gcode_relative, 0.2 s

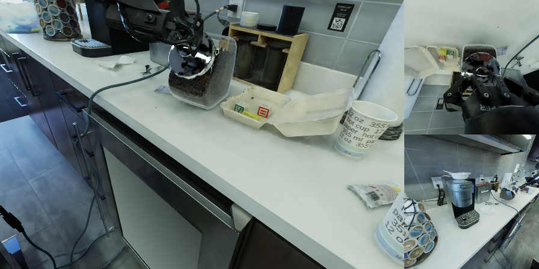R 597 -268 171, 63 12 -77, -18 98 0, 41. Camera 202 -666 297, 64 52 -56, 67 -74 9

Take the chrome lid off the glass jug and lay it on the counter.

G91 G1 X-16.9 Y-7.5 Z10.7 A-0.9 B2.7 C0.6 S1.8
